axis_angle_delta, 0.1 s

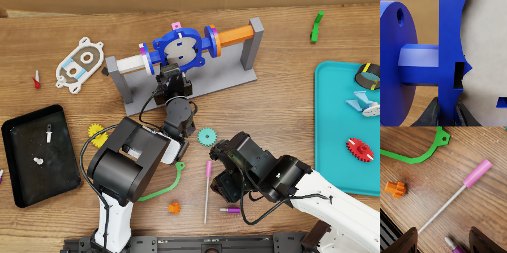R 156 -18 107, 5 47 -88, 58 -73 -36, 45. L 463 119 157, 96 28 2, 28 -96 3, 13. Camera 30 42 908, 33 2 -94, -2 -100 -2

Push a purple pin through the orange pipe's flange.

right position: -0.6 -2.0 -1.6; rotation: -0.60 -0.35 0.72 23.6; gripper: 4.4
left position: 0.0 0.0 0.0; rotation: 0.30 -0.66 -0.69 0.1; gripper: 0.0
